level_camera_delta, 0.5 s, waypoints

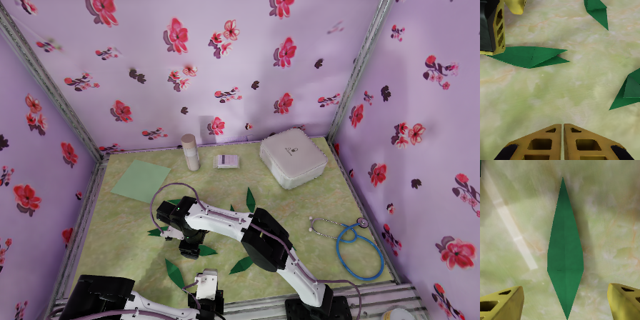R -149 843 312, 0 100 0, 19 0 98, 57. L -91 839 192, 3 57 82, 100 1 -5, 0. Camera 902, 0 77 64, 100 0 0

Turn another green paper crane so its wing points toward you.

R501551500500499501501 L500500500
